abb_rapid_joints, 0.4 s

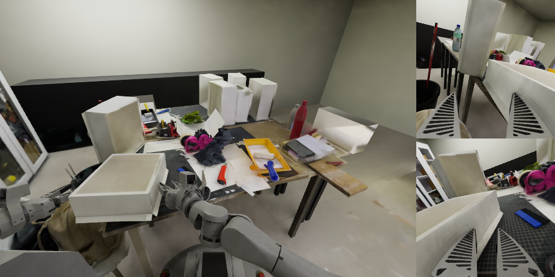R joints -75 -18 -55 -106 46 -17 -29, 277 199 70, 75 57 -35, 47 -82 -34, 44. L joints 104 38 -34 -72 -37 10 -54, 258 555 73, 92 -28 -29, -22 -95 23, 113. Base. Camera -235 23 590, 87 1 -50, 1 -100 0
T_ROB_R: MoveAbsJ [-74.7,-18.0,-54.5,-105.9,46.0,-16.6,-28.8], vmax, fine, tool0;
T_ROB_R: g_MoveTo 44.5;
T_ROB_L: MoveAbsJ [103.8,37.9,-34.3,-71.7,-37.3,10.3,-53.7], vmax, fine, tool0;
T_ROB_L: g_MoveTo 112.5;
Set_base [0.0,0.0,0.0];

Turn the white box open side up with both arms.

T_ROB_R: MoveAbsJ [-73.7,-29.0,-48.3,-120.5,53.8,-23.4,-23.7], vmax, fine, tool0;
T_ROB_R: g_MoveTo 44.4;
T_ROB_L: MoveAbsJ [116.8,32.0,-43.5,-93.9,-43.4,16.2,-47.8], vmax, fine, tool0;
T_ROB_L: g_MoveTo 114.0;
Set_base [-0.1,-0.2,0.0];
